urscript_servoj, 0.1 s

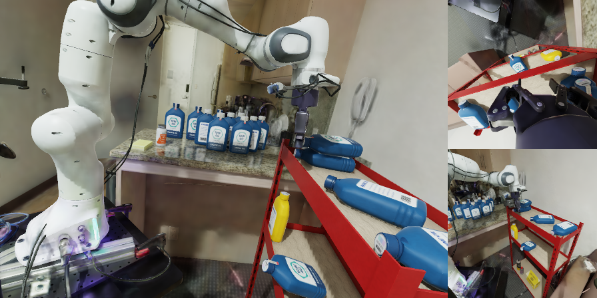R joints -45 7 5 -98 -5 110 31, 467 -416 206, 2 -12 -99, 95 32 -2, 73. Camera -196 -661 342, 75 61 -27, 66 -74 15
servoj([-0.7804, 0.1136, 0.0821, -1.7167, -0.0854, 1.9283, 0.5430])
rq_move(40)

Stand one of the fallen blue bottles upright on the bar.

servoj([-0.8146, 0.2158, 0.0423, -1.5520, -0.0345, 1.8250, 0.5744])
rq_move(39)
